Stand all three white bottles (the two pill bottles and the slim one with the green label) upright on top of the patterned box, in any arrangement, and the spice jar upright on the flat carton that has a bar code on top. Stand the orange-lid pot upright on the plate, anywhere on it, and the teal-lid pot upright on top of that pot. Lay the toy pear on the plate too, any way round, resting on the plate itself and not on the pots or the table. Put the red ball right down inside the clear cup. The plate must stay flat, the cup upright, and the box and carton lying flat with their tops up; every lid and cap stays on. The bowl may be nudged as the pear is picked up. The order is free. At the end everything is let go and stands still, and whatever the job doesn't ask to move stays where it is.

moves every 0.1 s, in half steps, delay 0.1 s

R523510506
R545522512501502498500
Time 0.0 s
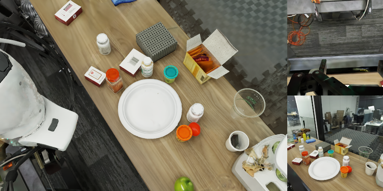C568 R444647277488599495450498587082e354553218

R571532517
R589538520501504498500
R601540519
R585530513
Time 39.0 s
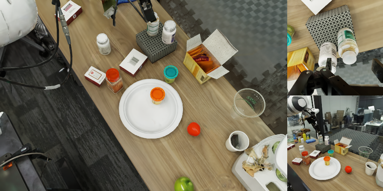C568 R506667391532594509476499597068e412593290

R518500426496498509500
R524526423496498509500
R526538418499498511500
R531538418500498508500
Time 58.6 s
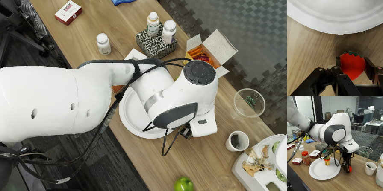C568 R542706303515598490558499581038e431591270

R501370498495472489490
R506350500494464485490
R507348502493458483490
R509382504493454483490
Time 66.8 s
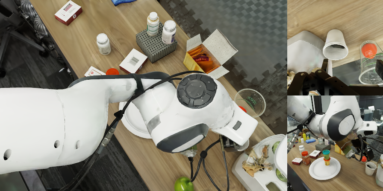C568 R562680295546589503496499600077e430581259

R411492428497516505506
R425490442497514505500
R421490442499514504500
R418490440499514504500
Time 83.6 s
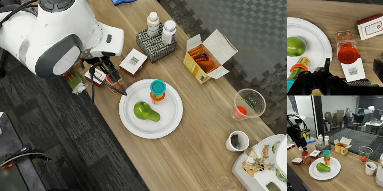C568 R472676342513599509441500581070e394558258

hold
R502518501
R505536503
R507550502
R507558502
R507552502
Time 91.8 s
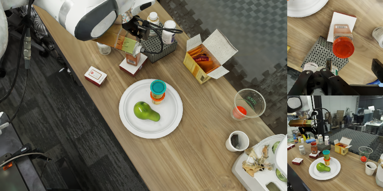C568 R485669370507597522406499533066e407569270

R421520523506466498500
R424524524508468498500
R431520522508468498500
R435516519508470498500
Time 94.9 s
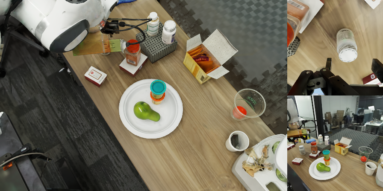C568 R462682380498594534400501491066e407569270

hold
R499518504
R497534511
R499546517
R500552521502498499500
R502544520
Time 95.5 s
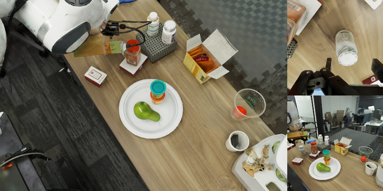C568 R462686380496594533400499491066e409570271

R501534518
R502522516
R501514512
R501510510
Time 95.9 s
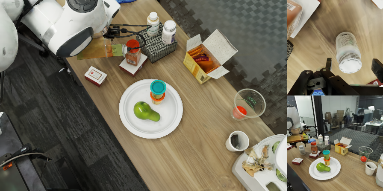C568 R462692382496594534400499490066e411574273

R500506508
R500506508
R500504506
R500504506
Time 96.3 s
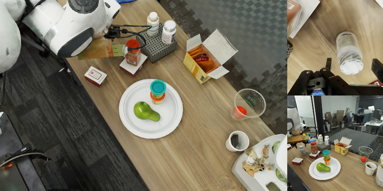C568 R462693383495594534400499490066e412574274

R499502504
R499502504
R499500504
R499500504499500496460
R501502502499500498460
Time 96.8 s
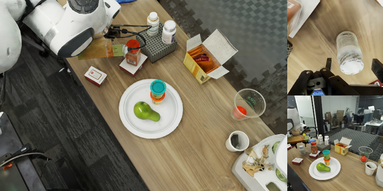C568 R461693384496594535400499490063e412575274

R502502499499500498460
R505502496498500499460
R505502496498502499460
R503502497498500499461
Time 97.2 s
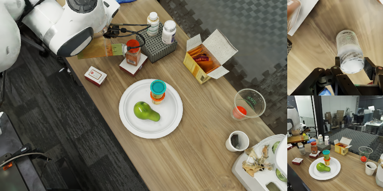C568 R462693384496594535401500490040e411575275

R501502498498500501461
R501502496498502501461
R501502496
hold
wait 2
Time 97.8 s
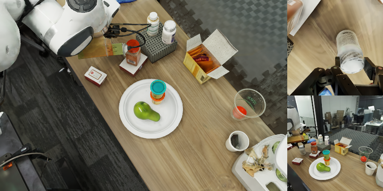C568 R462693384497594534401500490040e411575275

R498478499
R498456499498504501490
R501414498500508500490
R503374497500510500490
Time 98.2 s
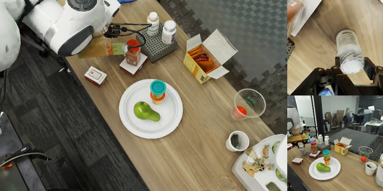C568 R463691384498594534400500492040e410573274

R512344492501512502490
R519330488501514502490
R545344483500518500490
R567364479500522500490
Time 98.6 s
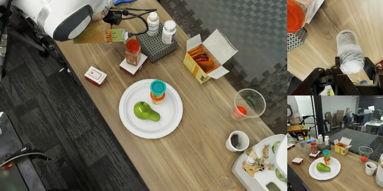C568 R467672384500594534400500498040e407569270

R579402479498520501490
R584432482499516502490
R584452486499514504490
R557470496501508504490
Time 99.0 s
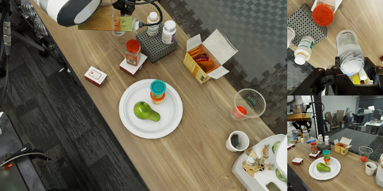C568 R479657381504594533400501509040e406567267

R561472501501508504490
R565470502503508503490
R578464503503510503490
R559468504502508501490
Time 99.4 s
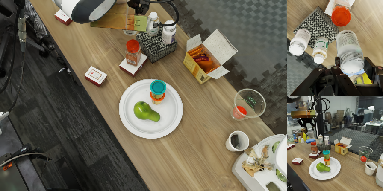C568 R489654379506594533401501514040e409569268

R565484502502510501490
R570498503501514504490
R573504502501516504490
R564532505503516503490
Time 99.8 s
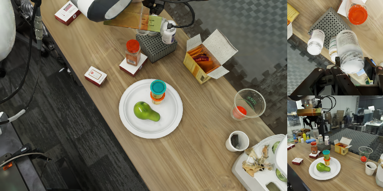C568 R500652377508594532402501521040e413572270

R550556507503514503490
R536576508503512503490
R527578513504510501490
R519570515506508498490
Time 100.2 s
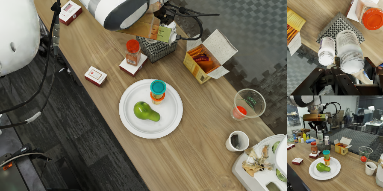C568 R507662375509595530404500528040e417578272

R513554515506508498490
R508540512506506498490
R505528509506504498490
R500520508506504498490
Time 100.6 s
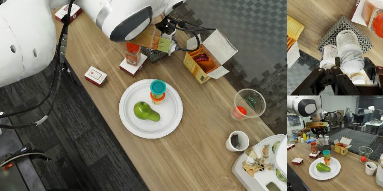C568 R509673376510595530405500531040e420582275

R500514506506502498490
R498510507
R497510505
R495510505
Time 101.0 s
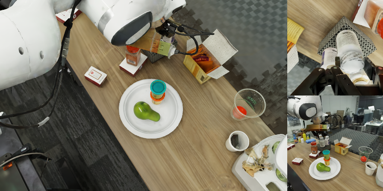C568 R509676377510595530405500532040e421584275

R495508505
R495506505
R495502505
R495502505
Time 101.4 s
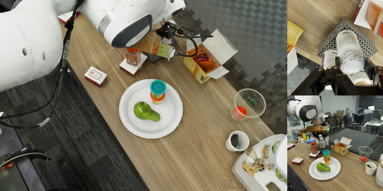C568 R509678377511595530405500532040e421584276

R495502505
R495502505
R495502505
R495502505
R493502504
R492502502
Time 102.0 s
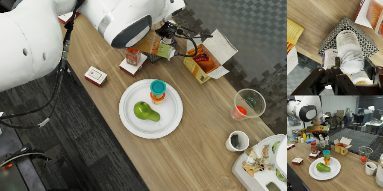C568 R510678377512594531405501532040e421584276

R492502500
R491502498
R491502498
R491502498
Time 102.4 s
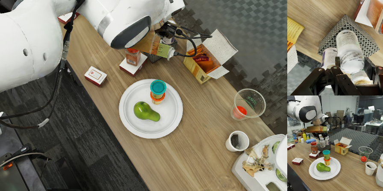C568 R510678378512594532405501533040e421584276

R491502498
R491502498
R493502498
R495502497
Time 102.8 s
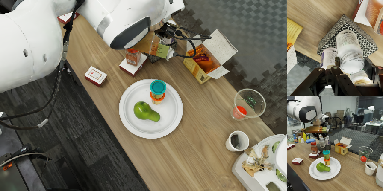C568 R509678378512594533406500533040e421584275

R497502497
R499502496
R499502496
hold
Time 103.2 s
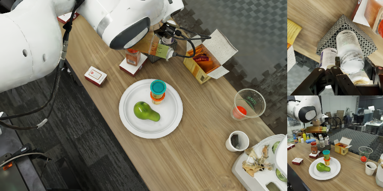C568 R509678378511594533405500533040e421584275

hold
hold
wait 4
R499500496498502501522
R499500496498502501522
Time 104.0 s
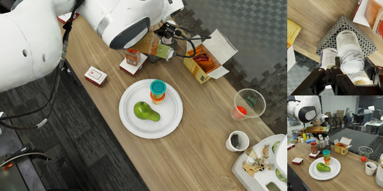C568 R509678378511594533405500532040e421584275

R499500498498502501522
R507494502499502498515
R512482507503502497507
R515480508
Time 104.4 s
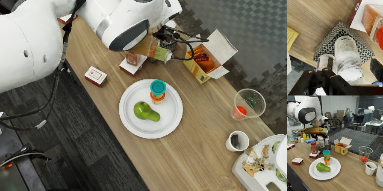C568 R507681376509595531405499532062e421584275

R515480508
R513484509
R510490507
R506498507
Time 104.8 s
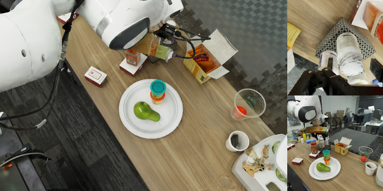C568 R508678377510594532405499532062e421583275

R503502503
R503504503
R499486498
R497466490
R496430485
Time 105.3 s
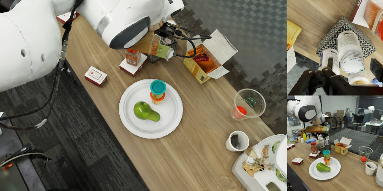C568 R509677377511594532405500532062e421583275

R492400479
R486382479
R484376482
R484402486
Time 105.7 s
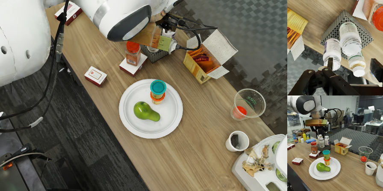C568 R509661376512593534405501532062e418578272

R487430489
R489464491
R493484491
R494496493
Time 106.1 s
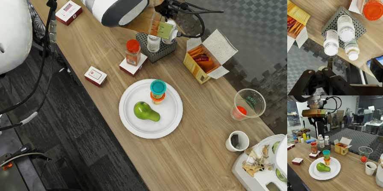C568 R508652375512593534405500532062e416575270

R494498493
R496498493
R496498493
R496500493
R496500493
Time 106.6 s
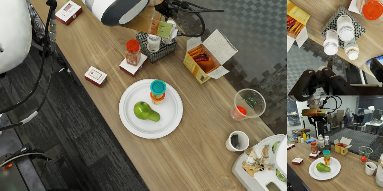C568 R508651375511593534405500532062e416574270

R496500495
R499500496
hold
hold
